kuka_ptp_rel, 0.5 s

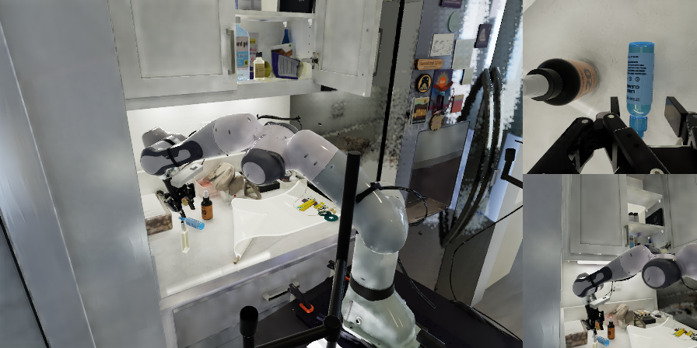R joints 33 54 -19 -58 5 97 -2, 674 235 64, -15 -25 -96, -34 92 -18, 49. Camera -361 667 678, 73 -56 -39, -61 -79 0

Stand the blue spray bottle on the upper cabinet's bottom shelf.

PTP_REL {A1 0.09, A2 -0.29, A3 0.06, A4 -1.04, A5 -0.09, A6 0.84, A7 0.01}
GRIP(48.7)
